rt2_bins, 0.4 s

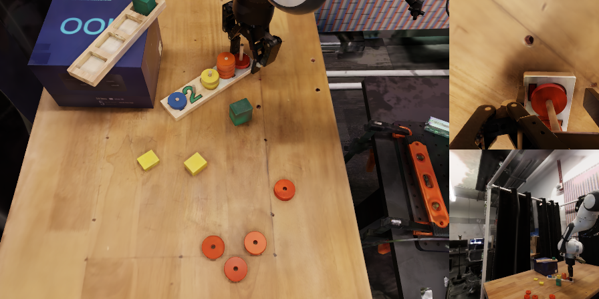R 530 -153 22, 5 6 -100, -70 71 1, 60. Camera 530 328 552, 4 -45 -89, -100 -9 0

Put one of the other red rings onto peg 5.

0 118 157 169 126 129 128 69
